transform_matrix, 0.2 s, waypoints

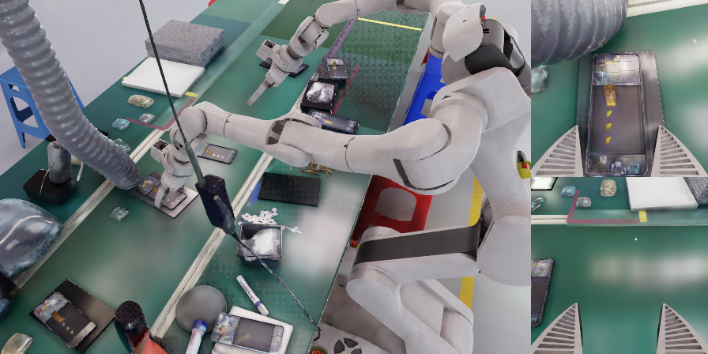R 617 -356 140, 57 -1 -82, -2 -100 0, 99. L 721 106 22, 39 -9 -92, -21 -98 0, 96. Camera 88 835 1020, 27 -65 -71, -92 -38 0
right matrix: 0.824 -0.017 0.567 0.617 -0.015 -1.000 -0.008 -0.356 0.567 -0.002 -0.824 0.140; gripper: 0.099
left matrix: 0.896 -0.212 0.390 0.721 -0.193 -0.977 -0.088 0.106 0.399 0.003 -0.917 0.022; gripper: 0.096

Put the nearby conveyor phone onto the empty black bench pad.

right matrix: 0.823 -0.017 0.568 0.617 -0.015 -1.000 -0.008 -0.356 0.568 -0.002 -0.823 0.140; gripper: 0.100
left matrix: 0.892 -0.213 0.399 0.724 -0.195 -0.977 -0.085 0.108 0.408 -0.002 -0.913 0.026; gripper: 0.082
